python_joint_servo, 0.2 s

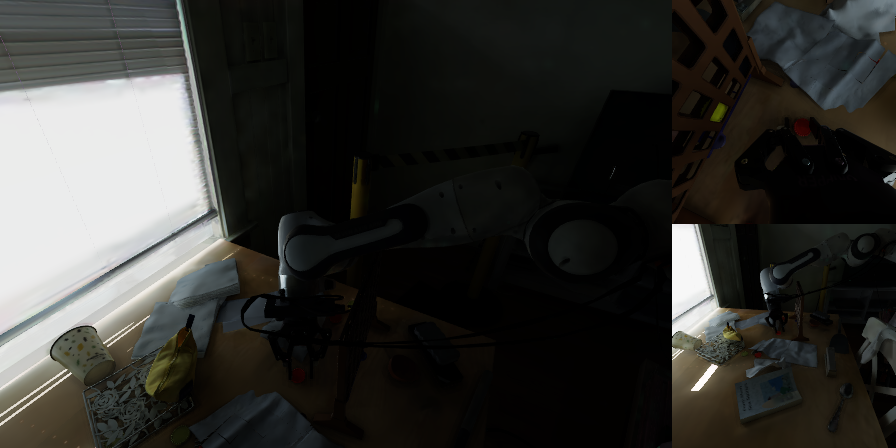R joints 5 70 25 -55 4 105 60, 630 329 18, -41 36 -84, 68 73 -2, 41. Camera 292 589 668, 58 -61 -54, -72 -70 2
arm.servo_j([0.087, 1.221, 0.429, -0.955, 0.076, 1.832, 1.041])
arm.gripper.move(0.041)

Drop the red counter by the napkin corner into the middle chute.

arm.servo_j([0.110, 1.279, 0.421, -0.873, 0.066, 1.828, 1.034])
arm.gripper.move(0.035)
